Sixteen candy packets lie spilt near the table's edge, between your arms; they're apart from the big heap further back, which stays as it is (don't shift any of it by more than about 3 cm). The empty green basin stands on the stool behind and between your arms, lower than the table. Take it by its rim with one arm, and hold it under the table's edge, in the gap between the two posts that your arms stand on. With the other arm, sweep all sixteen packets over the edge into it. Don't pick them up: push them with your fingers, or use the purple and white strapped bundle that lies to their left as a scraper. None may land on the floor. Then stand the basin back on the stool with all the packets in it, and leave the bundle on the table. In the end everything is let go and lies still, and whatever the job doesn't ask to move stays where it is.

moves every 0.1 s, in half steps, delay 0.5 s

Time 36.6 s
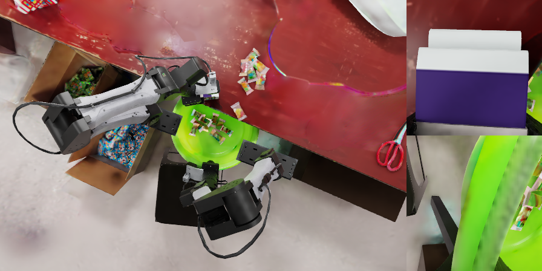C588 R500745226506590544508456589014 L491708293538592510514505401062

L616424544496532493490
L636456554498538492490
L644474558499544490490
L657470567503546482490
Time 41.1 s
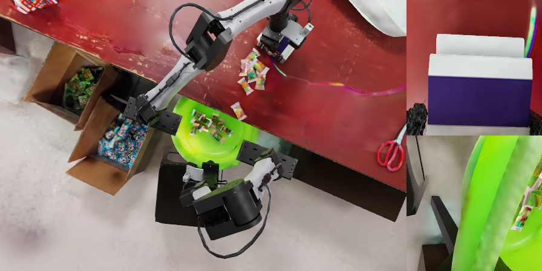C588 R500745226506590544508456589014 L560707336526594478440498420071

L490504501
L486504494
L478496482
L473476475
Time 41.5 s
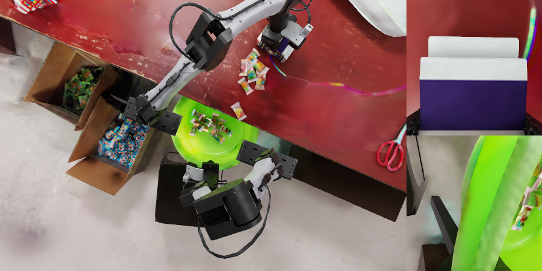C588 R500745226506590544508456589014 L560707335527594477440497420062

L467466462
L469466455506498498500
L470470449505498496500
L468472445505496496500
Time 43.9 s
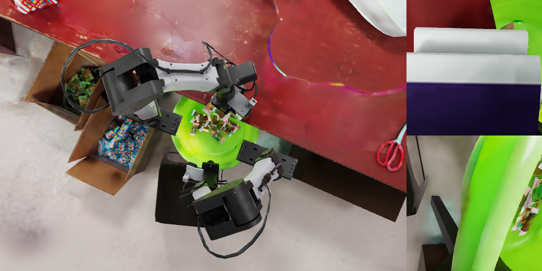C588 R500745226506590544508456589014 L518711280526594477437498422063

L496492499501494502493
L494444508501494502490
L495396516502494499490
L498384570501488498490
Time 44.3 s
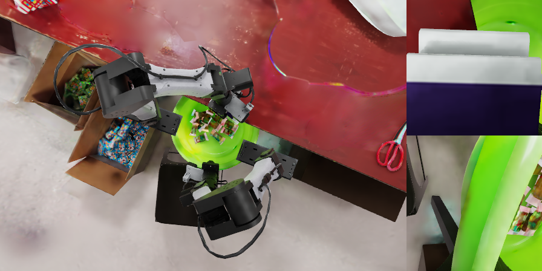C588 R500745226506590543508456590014 L516711278526594478438499421060

L508390621502482493490
L498434664501476498490
L488468665498480501490
L486496657495486504490
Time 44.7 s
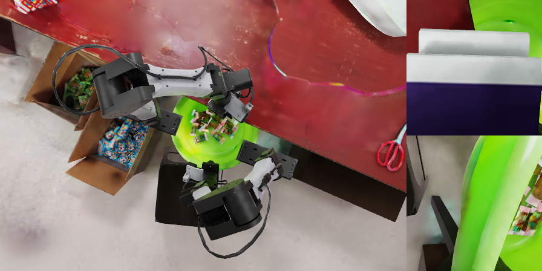C588 R500745226506590543508456590014 L514709277524594477440496420060

L492502657494488500490
L502502644496492495490
L509502631497494490490
L510502593497498490490
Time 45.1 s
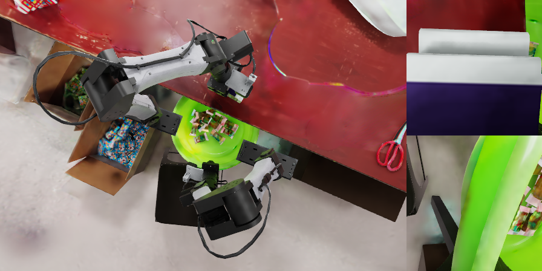C588 R500745226506590543508456590014 L515695298530594485453501412060

L509500570495498491490
L510494539496502493490
L513490521496504493490
L513490509496504493490
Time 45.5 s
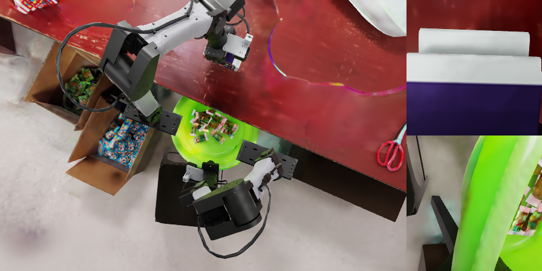C588 R500745226506590543508456590014 L512697324528595488465499406060

L510490505494502494490
L511490507496502493490
L511490507496502493490
L511492507496502493490
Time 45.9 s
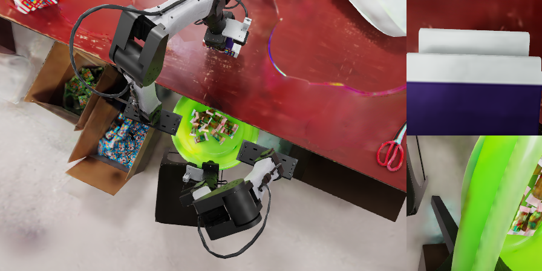C588 R500745226506590543508456590014 L511699334529595489467499406060

L506496505
hold
hold
hold
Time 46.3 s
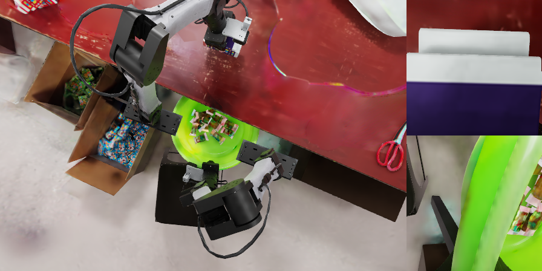C588 R500745226506590543508456590014 L512699334529595489466499406060

hold
hold
hold
R495500476500498500490 L478500505500498500490
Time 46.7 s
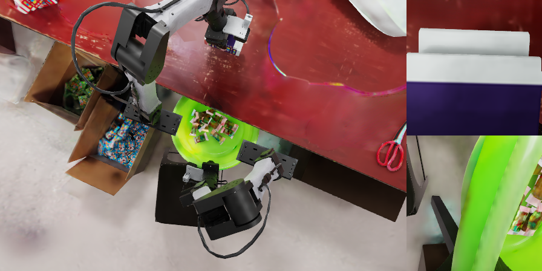C588 R500745226506590543508456590014 L513698335532594487466498406060

R490502453502496499490 L458500505501496502490
R484502428500494500490 L435502505501494502490
R481506410500492500490 L419502496501494502490
R489508418501494496490 L421496489502496499490
R502510424502496493490 L424482492506496498490
R509510426503498489490 L427478493507496496490
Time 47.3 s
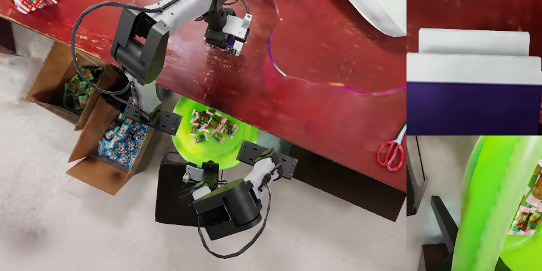C588 R500745225506590544508456589014 L512698336532594487466498406060

R515512433504498486490 L430482490506498498490
R513512427502498487490 L427490487504498499490
R512512423500498487490 L424492486502498499490
R516512428502498487490 L428494483
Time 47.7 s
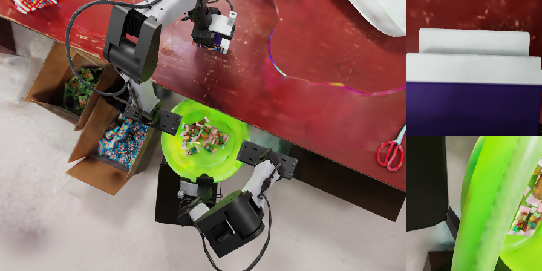C588 R493744211498590543503457590014 L500701337531594486472495404060

R517512426502494485490 L426494483502498499490
R518514423504492484490 L425494481
R521514433504494484490 L431494479502500499490
R522514428504490484490 L429496480500500500490
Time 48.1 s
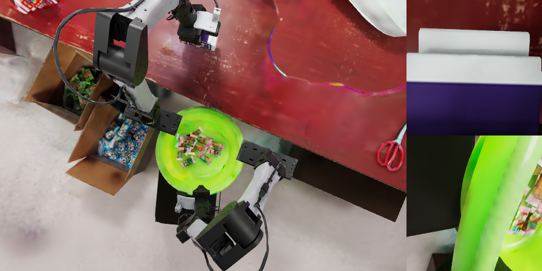C588 R490744199495590544500456590014 L489700339533594489476497403060

R524514428504488484490 L426498479500500500490
R525516438505488484490 L434498476500500500490
R526518434504486484490 L434502474498500501490
R524518430506482486490 L433506473498500501490
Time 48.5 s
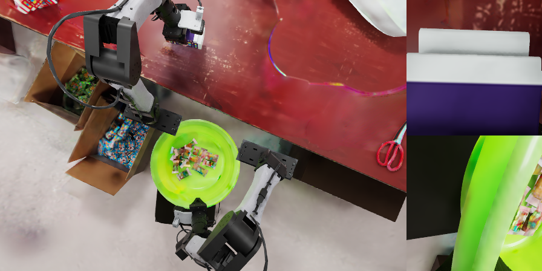C588 R487744185492590543495456590014 L477700341533594491480498402060

R526518442506482486490 L442506474
R524518436506478486490 L456522472496502501490
R521518433508476485490 L470538470494504502490
R519518446508478485490 L480542469494504500490
